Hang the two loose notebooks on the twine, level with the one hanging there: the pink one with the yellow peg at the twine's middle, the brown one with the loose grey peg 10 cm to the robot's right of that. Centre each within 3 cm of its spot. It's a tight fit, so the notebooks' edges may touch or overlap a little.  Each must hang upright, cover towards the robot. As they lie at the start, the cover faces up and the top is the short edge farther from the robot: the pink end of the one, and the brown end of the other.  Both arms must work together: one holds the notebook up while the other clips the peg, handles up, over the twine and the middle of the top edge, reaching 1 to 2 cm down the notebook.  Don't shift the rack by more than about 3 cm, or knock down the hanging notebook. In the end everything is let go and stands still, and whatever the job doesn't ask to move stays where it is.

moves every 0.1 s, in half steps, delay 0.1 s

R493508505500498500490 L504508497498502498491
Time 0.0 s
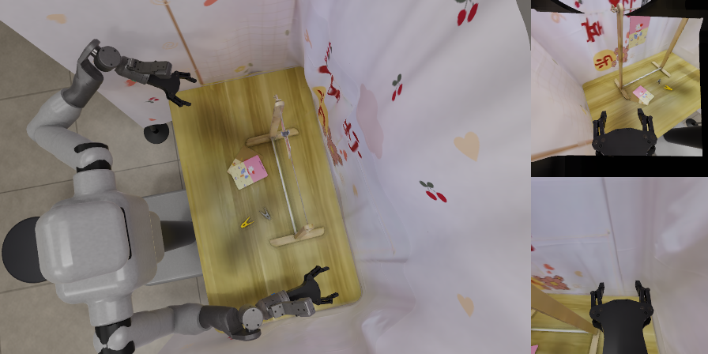C583 R547771206592524531532501405073e421800171 L440777352580557484480501402072e328769320

R486514511502496500490 L507514495496504499491
R481520516502494500494 L509518494494504499494e491482504
R479520516502494498500 L509518496496504499500e489476504
R479522516502494498500 L506524497496502501500
R479522516502494500500 L507522495494502499500
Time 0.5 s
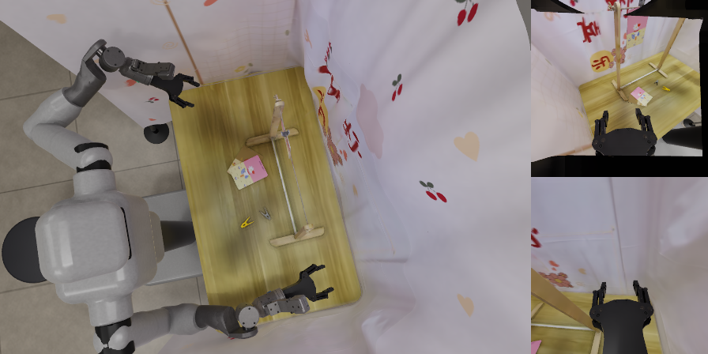C583 R544774208591522534535501406063e417801170 L442779351581556480477498403064e327767321

R479522516502494500500e476500480 L509520494493504497500
R480518514e478500480 L509516496495504497500e495484507
R482522512500496500490 L509516494496502499490e493482507
R481520518502494500490 L505524495496502503490
R481522518502494500494 L507522493496502501493
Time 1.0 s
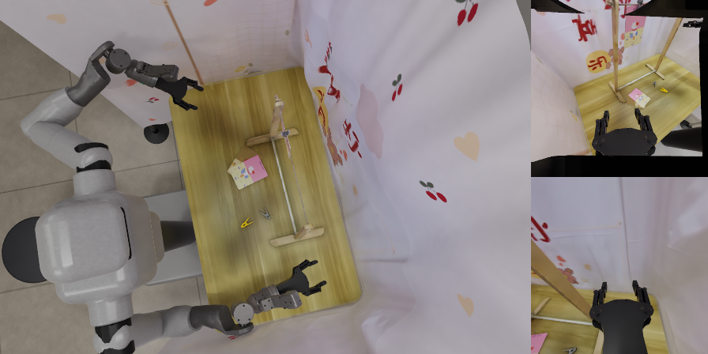C583 R539779212590521539539503408057e410802167 L444784350581553475474494404058e326766322

R481520518500494500500 L509520494496502499500
R481520516500494500500 L509518494
R481520516502494500500 L509518496496502499500
R481522516502494500500 L511518494495502497500e502494508
R483520516500494500500 L509518496495502497500e500492508
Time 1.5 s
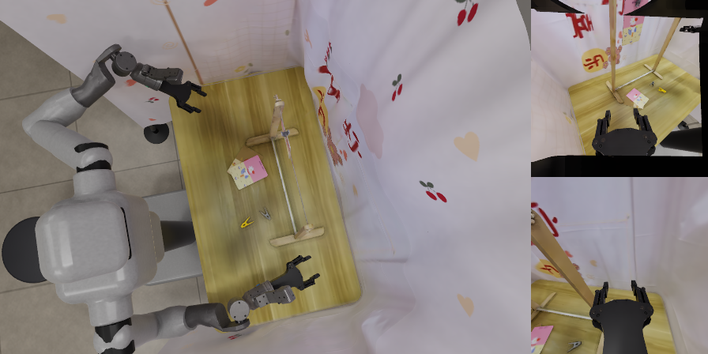C583 R535783215588520543543503410054e406802166 L446789348581552472473492404054e327766322

R483520518500494500490 L507522495496502501491
R483522518500494500490 L507520495496500501491
R483524518498494500493 L509518492496500499494
R483524518498494500500 L511518494
R483522518 L511518494
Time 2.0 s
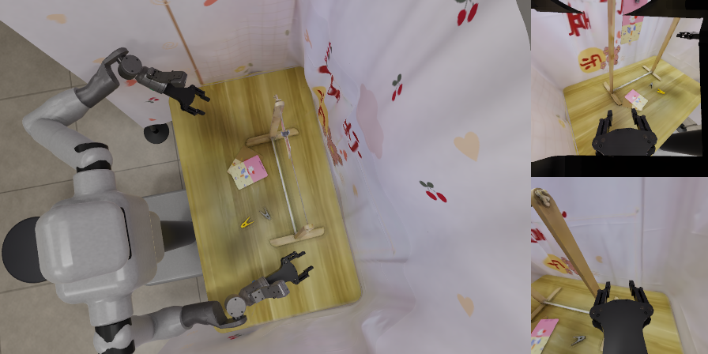C583 R531788219586519547547503412045e401802164 L448793346581550470471489405045e327766323

R483524518500494500500 L509518494498500498500
R483522518500494500500e489496486 L509518494496502499500
R485522515498494500500 L509518496
R485522517498494500491 L511516494498500498490
R483522519498494500491 L511518494498498498490
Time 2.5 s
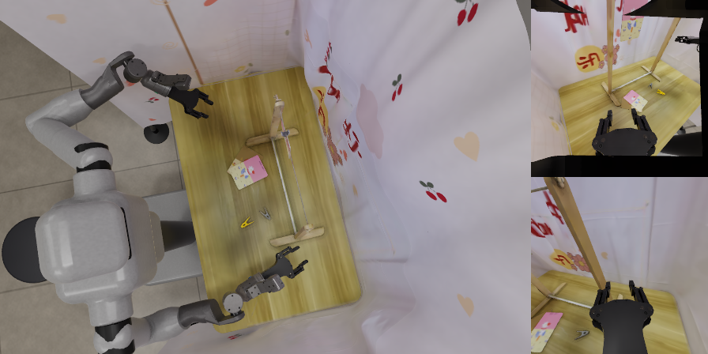C583 R527793224584519551552503415043e398801162 L450798344581549468471486405043e328767324

R483524519498494500494 L509520494498498498493
R483522519 L509518494
R485524517498494502500 L509518494498498500500
R483522519500494502500 L511518494496498501500
R485522517498494500500 L511518492
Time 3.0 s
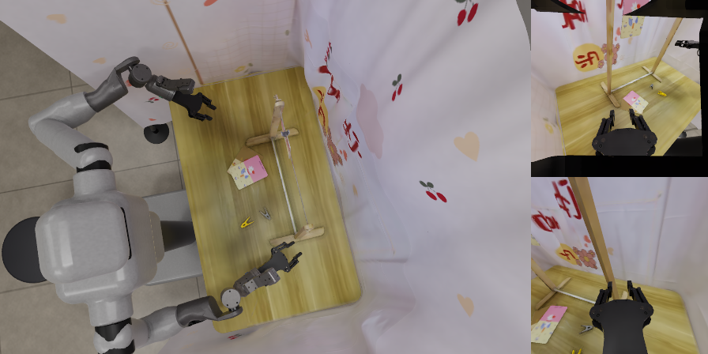C583 R523797229581519555556502417036e396801161 L453802343582548468472485405035e329769324

R485522517 L509518494
R485522519498494500490 L509518494498500498490
R485522519498494500490 L509518494498498498490
R485522519498494500493 L511518494498496498494
R486522521498494500500 L511518492
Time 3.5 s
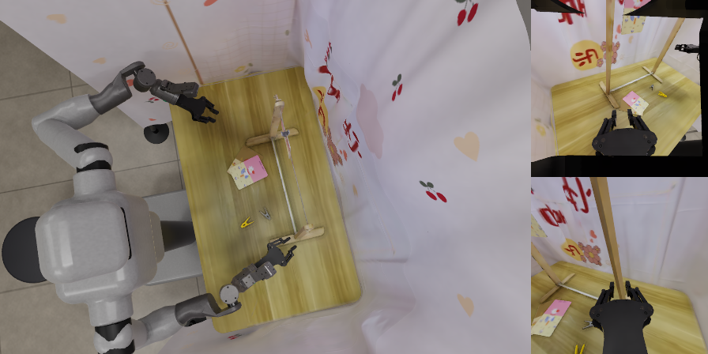C583 R520802233579520559560501420026e395800161 L455807341582547468473483405026e330771323

R486522521498494502500 L511518492
R485522519498494502500 L511518494500498500500
R485522519496494501500 L511518494498496500500
R487522519496494501500 L509516492
R487520519498494500490 L509518492500498500490
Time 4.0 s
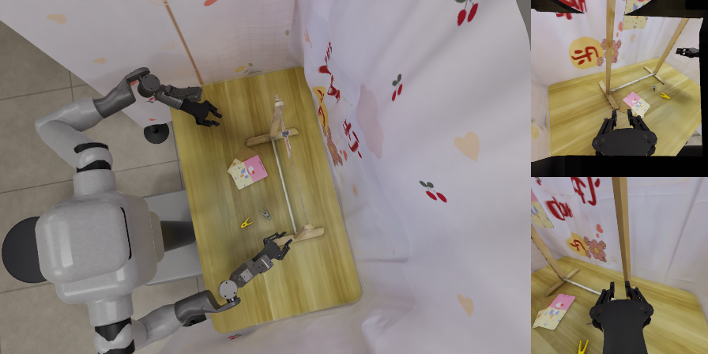C583 R516807238575522562563500423026e395800160 L458811339583546469474482405025e331773322

R487520519498494500490 L511518494500496500490
R488522521496494501494 L511518492498496498494
R488522523496494503500 L510518490
R488520523 L511518492500496500500
R488518521498496500500 L511518494
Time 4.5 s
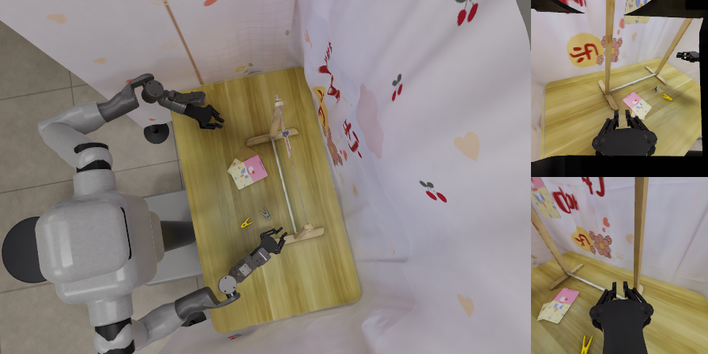C583 R513812243572524565567499426016e395800160 L460816337584546471477482404016e332775321

R486520521496494501500 L510516490500496500500
R488520521496494501500 L511516492
R490518520496494501492 L510516490500496500492
R490518520498494502492 L511516492500496500492
R490518522498494502495 L510518490500496500495
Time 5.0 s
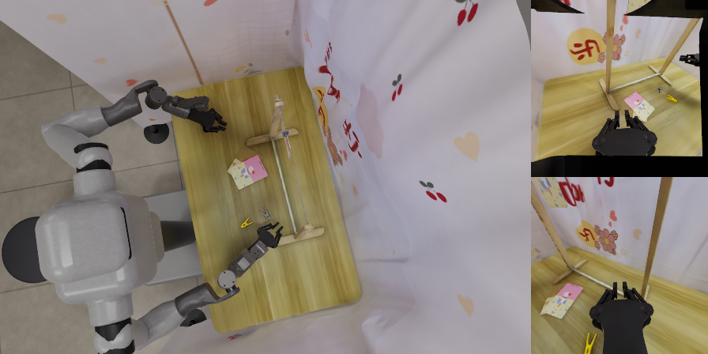C583 R511816247570526567570497428013e396800161 L462820336585547474480483404013e333777320

R490520522496496501500 L512516489500496500500
R490518522496494501500 L510516490500496500500
R490518522496494503500 L511516492500496500500
R490518522496494503500 L511518492500496500500
R490518522 L511516492500496500500
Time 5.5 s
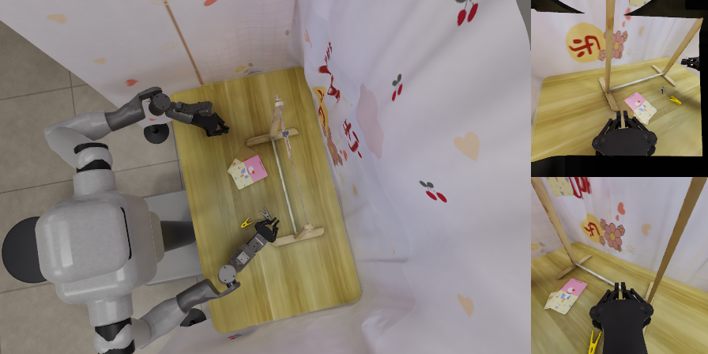C583 R508822253565530570573497432006e397801162 L464825333585547478484483403006e334780318

R490518522498496500493 L511516492500494500494
R490518522496494501493 L511518492500494500494
R492520522496494503500 L510518490500496500500
R492520522496496503500 L510516490502496500500
R490520522496496503500 L511518492502494502500
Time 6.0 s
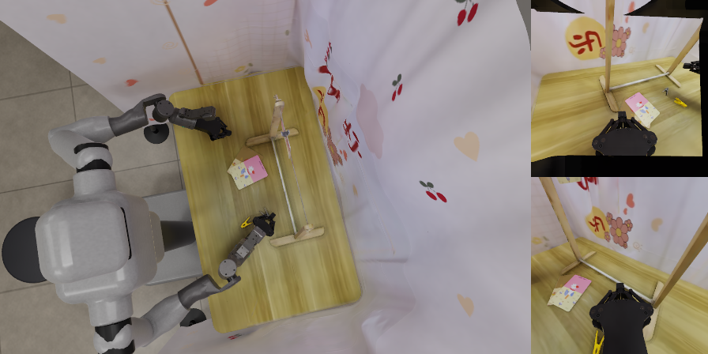C583 R506826258562532571576496435000e399801163 L467829331586548482488483402000e336782315

R490518524496494503500 L512518489500494502500
R492520522496494503500 L512516489500496500500
R492518522496496503500 L510514490502496500500
R492518522496496503500 L511516492502494500500
R492518524496494503500 L512516489502494500500
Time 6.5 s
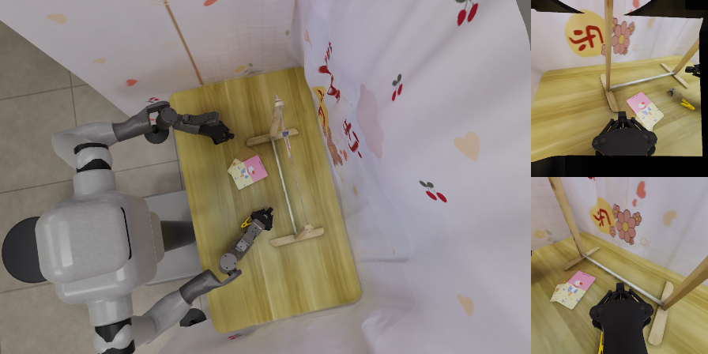C583 R504831263559536573579496438000e401802165 L469833330586549486493485401000e337785313

R492520522496494503500 L512516489502494502500
R492520522496496503500 L510518490502494502500
R490520524494496503500 L510516490500494502500
R492520524494496503500 L510518490500494500500
R492518524496496503500 L513518491502494500500
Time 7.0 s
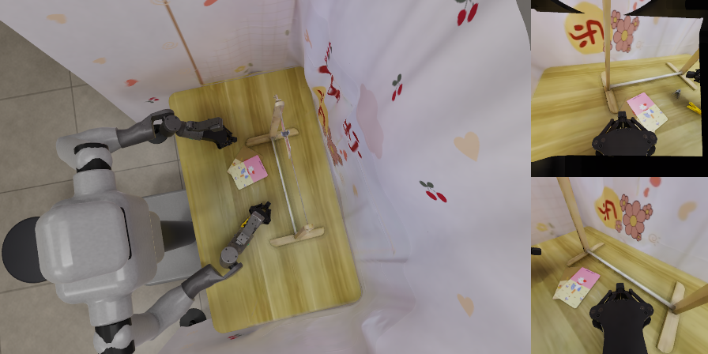C583 R501836268555540574581496442000e403802168 L471837327586550492498487401000e339788310

R494518522496496503500e520500500 L510518490502496502500
R494518522496494503500e522500500 L510516490502496502500
R494518520496494503500 L511518492502494502500
R494520522497496505500 L510518490502494502500
R492520524497496505500 L512518489502494502500
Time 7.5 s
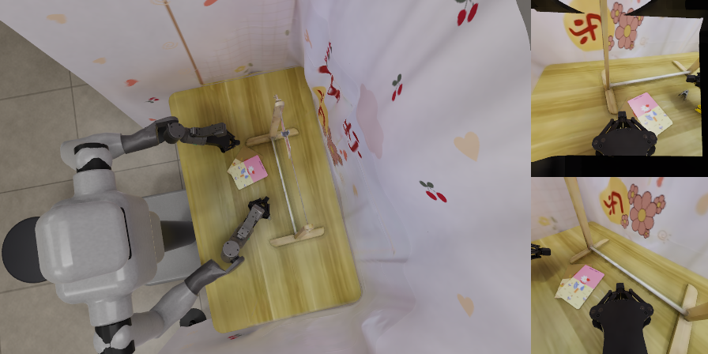C583 R500841274551544575584497445000e408802170 L474842325586551498504490401000e341790306

R492520524494496503500 L512518489502494502500
R492520524494496503500 L510518490502494502500
R492518524496494503500e525498505 L510518490502494502500
R494518522496496503500e527498501 L510516490502494502500
R497518517496496503500 L510514490502494502500
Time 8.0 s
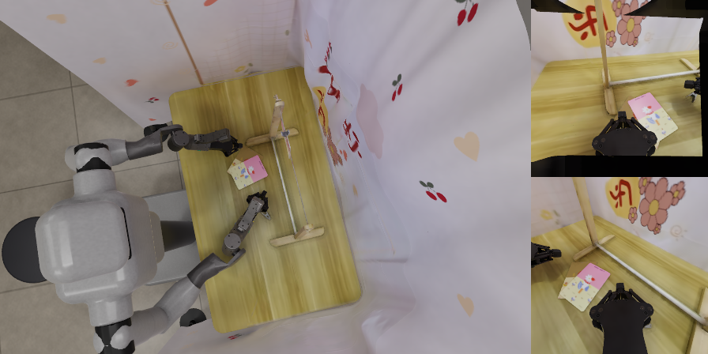C583 R498845280546547575586498449000e411802173 L476846323585553504509493401000e344793303

R495516517 L509514492502494502500
R497512517496496503500 L509514492502496502500
R495510515 L507512493502496502500
R498508513498498502500 L507510495
R496512513e518496501 L507510495502498500500
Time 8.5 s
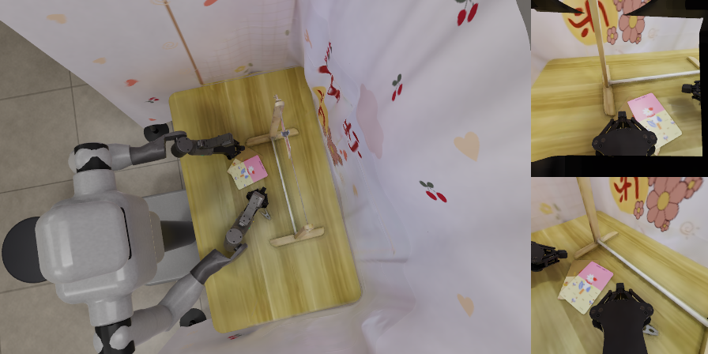C583 R497849283543550575587498451000e415802175 L478849322584554509514495401000e346795300

R498508513498498502500e522496498 L506508497502496500500
R498508509 L505508495502496502500
R499508506 L505508495
R498508509498498502500 L505506495
R498506509 L504506497
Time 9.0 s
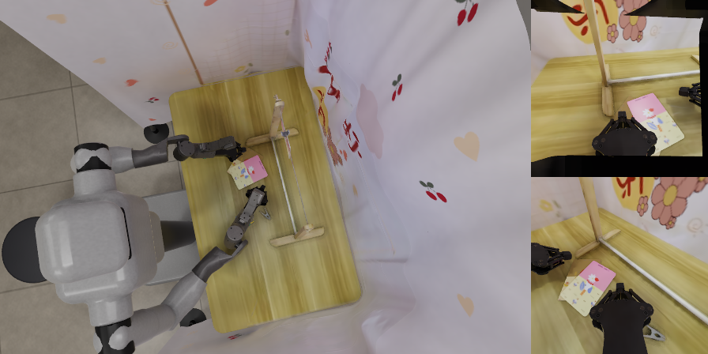C583 R496851286542552575588499452000e417802175 L479851321583554512516497401000e347796298

R500504508 L504504497502498500500
R497506507e515496495 L504506497
R499504506498498500500e519496494 L503504495
R501504504 L504504499500498502500
R501504504 L504504499
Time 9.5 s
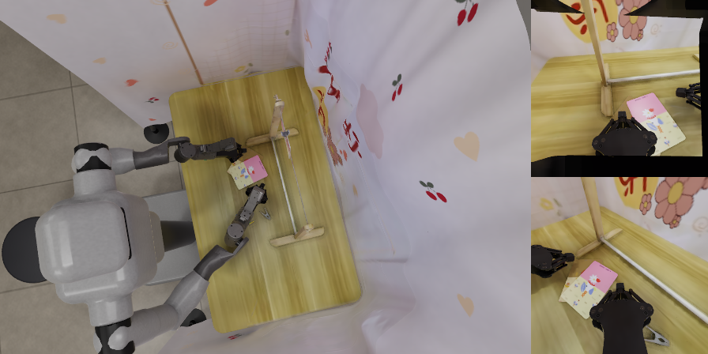C583 R496852287540553575588500453000e420801176 L480852320583554513517498401000e348796298

R497506505 L506504497502498500500
R497506505498498502500 L504506497
R499504506e516496497 L503506495
R499504506 L504504497500498500500
R499506504 L504504497
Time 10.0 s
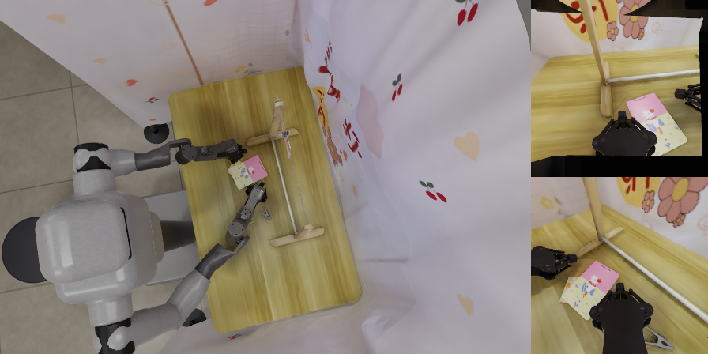C583 R495853289539554575588501453000e421801176 L480853320583554515518499402000e349797297

R499506504 L504504497502498500500e502500512
Le501500514
hold
hold
hold
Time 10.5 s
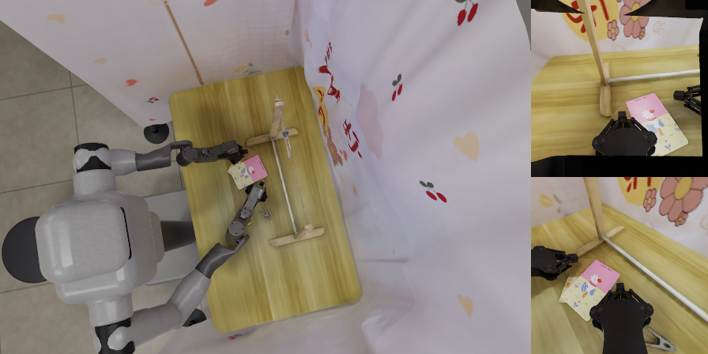C583 R495854289539554575589500454000e422801177 L481854320583554516519500402000e349797298

hold
R496510503 L501512496
R493522503 L501522494
R489530504 L500530492
R489530504 L502528491
R491528506 L502526489
R493526505e513496504 L502524491
